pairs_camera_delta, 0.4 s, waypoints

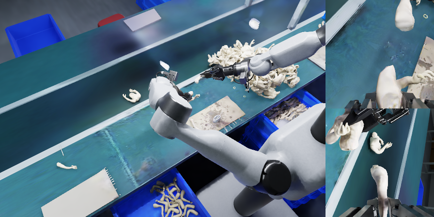R 207 -176 1256, -86 8 51, -45 -62 -65, 12. L 139 -59 1269, 51 10 85, 81 28 -52, 31. Camera 1137, -2 -57 -82

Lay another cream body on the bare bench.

R: position x=+45 y=+52 z=+29 rotation rx=-16.6 ry=+8.0 rz=+3.8 grip=-12 | L: position x=-70 y=+28 z=-72 rotation rx=+15.1 ry=-12.0 rz=+7.3 grip=-31
